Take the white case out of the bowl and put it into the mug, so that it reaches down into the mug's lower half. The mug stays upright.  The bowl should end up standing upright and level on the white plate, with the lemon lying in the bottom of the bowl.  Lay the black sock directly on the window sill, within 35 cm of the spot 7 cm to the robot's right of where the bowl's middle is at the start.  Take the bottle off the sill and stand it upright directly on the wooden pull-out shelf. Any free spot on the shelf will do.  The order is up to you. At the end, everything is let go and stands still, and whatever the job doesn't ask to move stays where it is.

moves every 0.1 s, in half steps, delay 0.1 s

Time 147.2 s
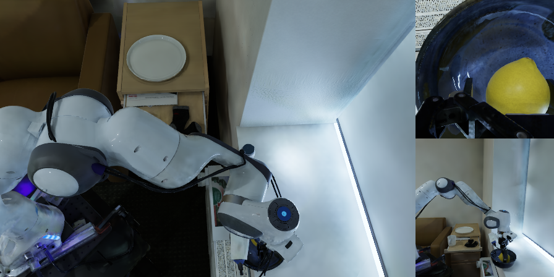C563 R540745290500600501504499600083e440619313

R491360471530500501500
R487364442534498500500
R483408407532498500500
R483450387532498500500
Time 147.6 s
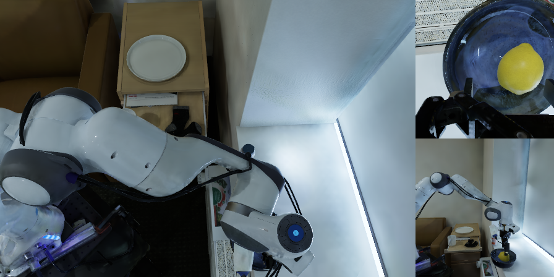C563 R541728284501599512504488599083e437612307

R486482398528498501500
R492498416524496501500
R500502448518496500500
R507504471514496500500
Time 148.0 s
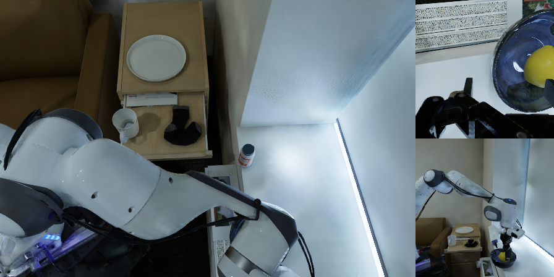C563 R538724266501597524505476597083e436611296

R511502493510496501500
R509500505508496501500
R509496509506496501500
R507496509
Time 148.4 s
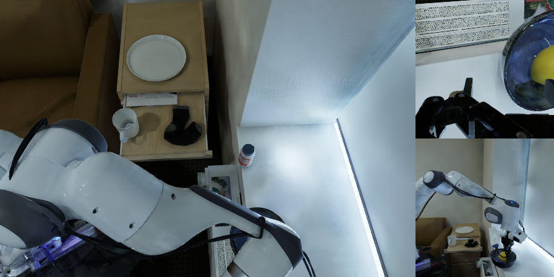C563 R538725263501596527505473596083e438613292

R505494507
R504494504
R504496502
hold
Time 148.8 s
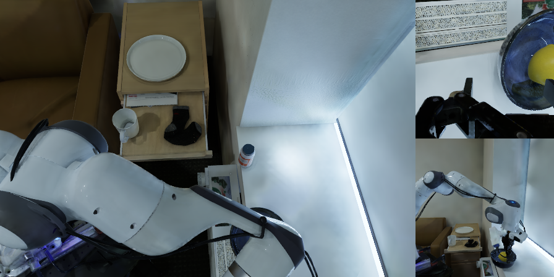C563 R538725264501596529504471596083e438613292

hold
hold
hold
hold
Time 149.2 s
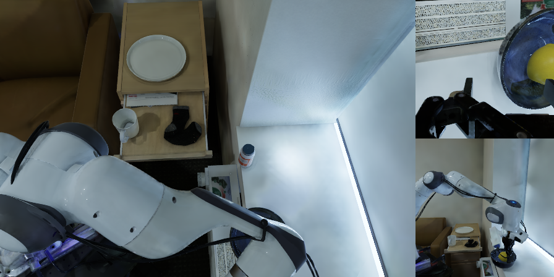C563 R539725264500595530503470595083e438614291

R499524508498500500460
R498546514498500500460
R500572520498500500462
R501590522498502498473
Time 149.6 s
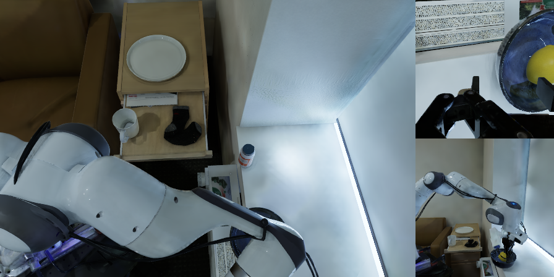C563 R539727266500595530503470595064e439615291

R502586520496502498483
R500576516496502498494
R499556510
R501540506
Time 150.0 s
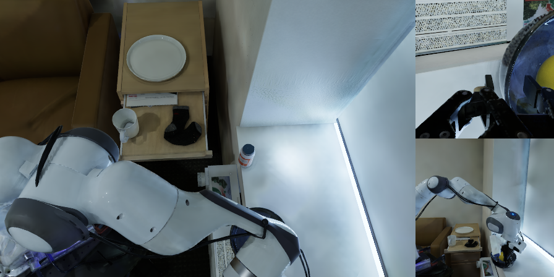C563 R539740269499595531503469595042e442620292

R502522502
R502510500
R502502498
R502500496
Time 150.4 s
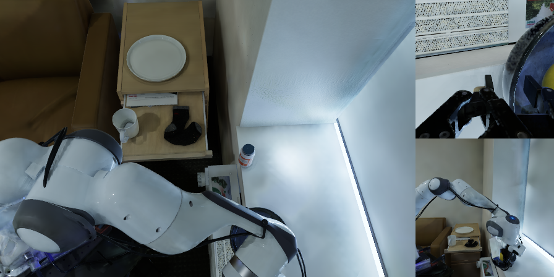C563 R538744270499595531504469595042e443622292

R502500496
hold
R500500498496500498460
R498500502496500500460
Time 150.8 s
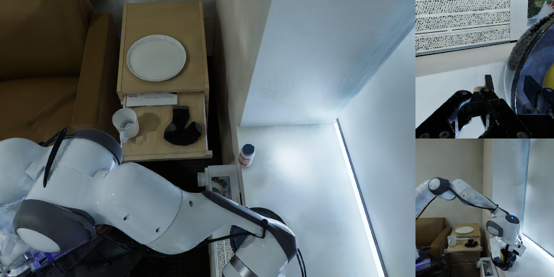C563 R539744270500595530504470595041e443622293

R496500504498500500461
R494500501498500500472
R494498499500500500482
R493498495500500500491
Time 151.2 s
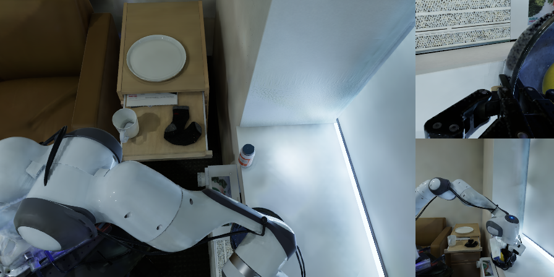C563 R540744270501596530503470595010e443622293

R493498495500500502491
R493498495500500502491
R495498495
R495498495
R495498495
R496498496
R496498498
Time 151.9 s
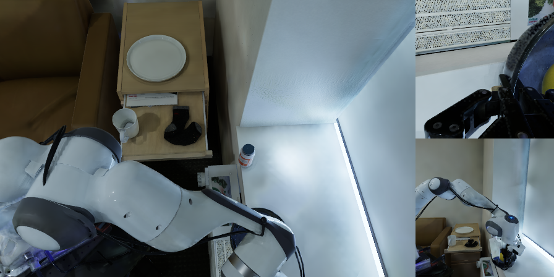C563 R539744270501596530503470595010e443622293

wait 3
R498478502
R498458502
R485432504
R475408509
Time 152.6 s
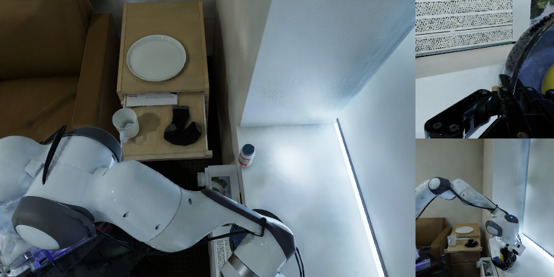C563 R538743269500596528503472596010e443621294

R452382517
R429364522504498498491
R410356532
R396356542506498497491
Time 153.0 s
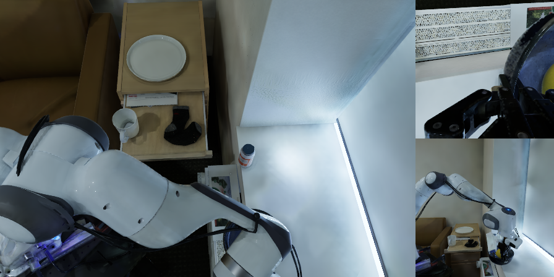C563 R532733267499596527502473596010e437612295

R389368568506496497491
R385382589506496497491
R391408620504496496491
R401430642503498494491
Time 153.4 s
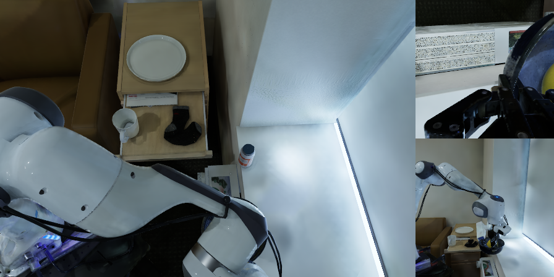C563 R516718273497596528500472596010e422597297

R413452657503498494491
R423466662501498494491
R431472661501498492491
R437472660501498492491
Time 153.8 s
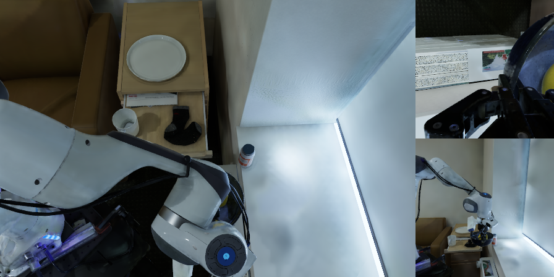C563 R502715295494596529497471596010e408587299

R440470656501500490491
R442468654501500490491
R444466653501500490491
R446464653501500490491
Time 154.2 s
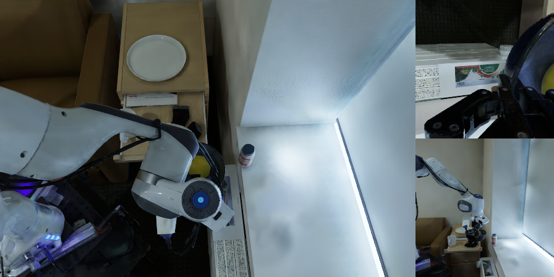C563 R490717318493596528493471596010e399583301

R448464655503500490491
R450466655503500490491
R452468655503500490491
R455468660503500490491
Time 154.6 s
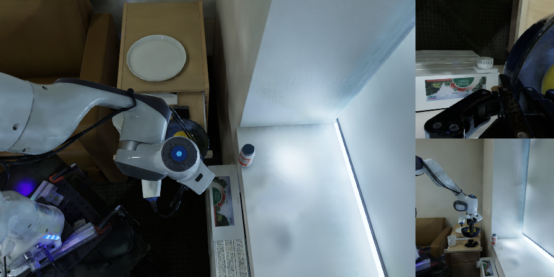C563 R478718339492596527490472596010e393582303

R459470662505500491491
R462470667505502491491
R466474671507502493491
R468476675509502493491
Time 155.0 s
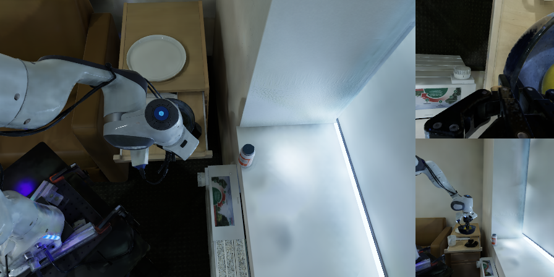C563 R467719361492596525485474595010e390581306

R473484678509502495491
R480490685507502495491
R488494692507504495491
R493496699507504495491
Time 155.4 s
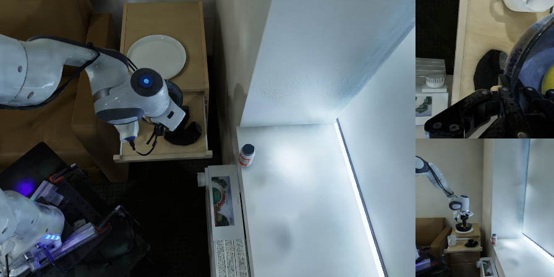C563 R458719382492596525482474595010e390582312

R495498701509502495491
R497500703508502497491
R500502703506500497491
R504504706506500497491
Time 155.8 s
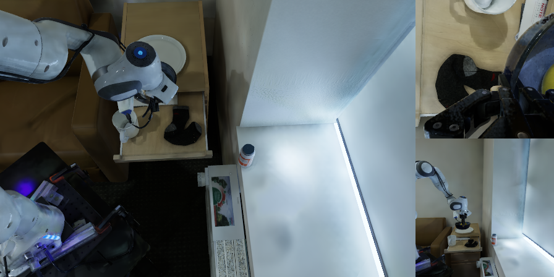C563 R451722405492596526480473594010e394586323

R504506710507500495491
R502508712506500497491
R499508713506500497491
R497510713506500499491
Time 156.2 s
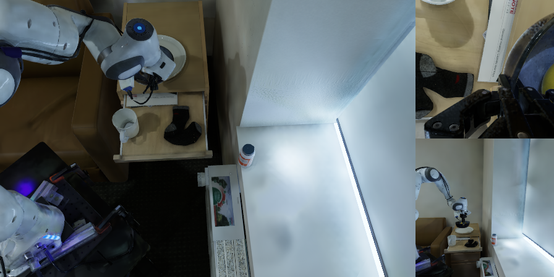C563 R448725428492596525477473594010e398594336

R497516699506500501491
R501524685506500501491
R506540656506502501491
R509552634506502501491
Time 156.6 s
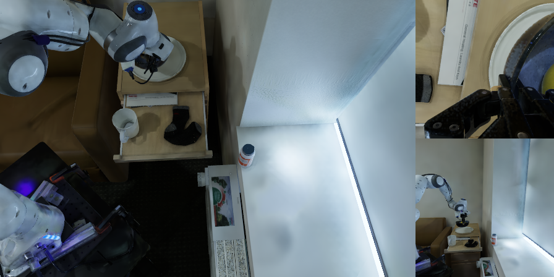C563 R444730450492596525474473593010e400604349

R512560604506504499491
R514564586506504499491
R514552570506506499491
R517540562508506499491
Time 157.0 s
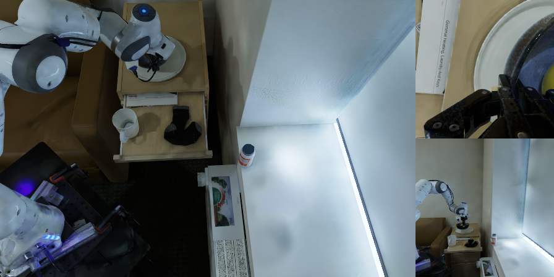C563 R443742459491597524473474593010e402615358

R516526556508506499491
R514518554510506497491
R514510552510506497491
R511510548510506499491
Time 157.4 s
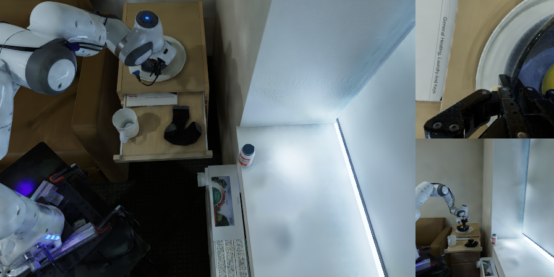C563 R444749460491597524474475593010e403620361

R507510545508506499491
R507510543508506499491
R505510541508506501491
R506508539508506501491
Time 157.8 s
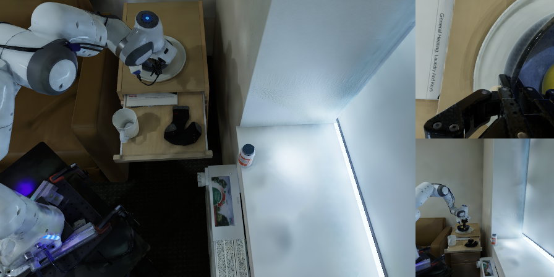C563 R445750461492597524474474593010e403621361

R504508539508506501491
R504508539508506501491
R504508535508506501491
R502506530506506501491
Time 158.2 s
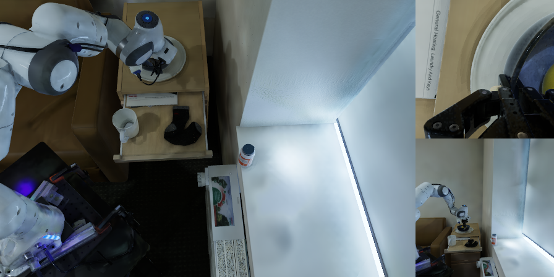C563 R445750463492596526474473593010e404622362

R501506524504504502491
R500504516
R501504508
R500502500
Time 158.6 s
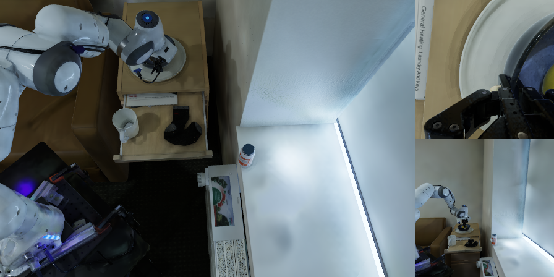C563 R445751467493596528476471593010e404624363

R498502496
R497500494
R497500492
R497500492
R497500492498500500525
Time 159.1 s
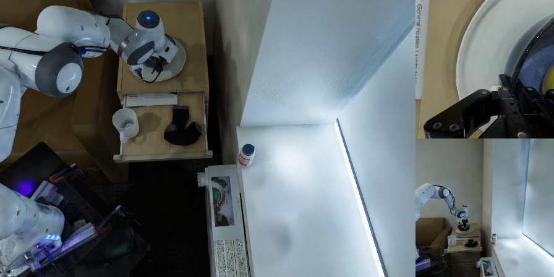C563 R446751467493596529476471592010e405625363

R497500492498500500525
R497500492498500500524
R497496494500498500514
R499494494
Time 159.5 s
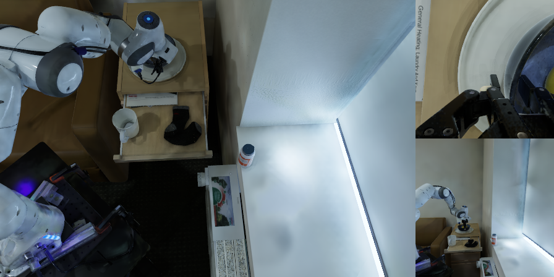C563 R445752467492596528476471593033e405625363

R498492496
R498492496
R498492496
R498492496
R498492496
R499494494
R499496494
